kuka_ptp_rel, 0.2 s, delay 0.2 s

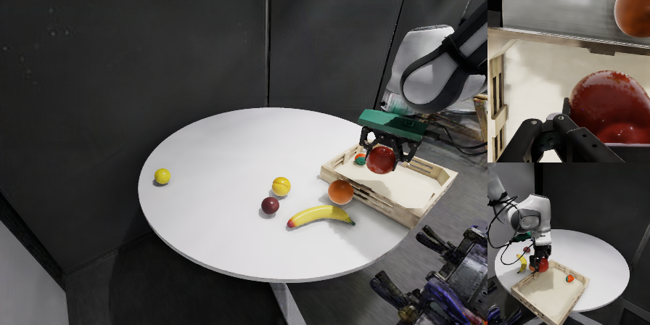R joints -28 10 14 -145 -7 155 73, 455 -110 117, 2 -1 -100, 99 17 1, 70. Camera 207 530 533, 68 -46 -57, -58 -81 -4

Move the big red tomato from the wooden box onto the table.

PTP_REL {A1 3.72, A2 7.10, A3 -0.12, A4 10.03, A5 -2.61, A6 -3.44, A7 5.01}
GRIP(29.9)
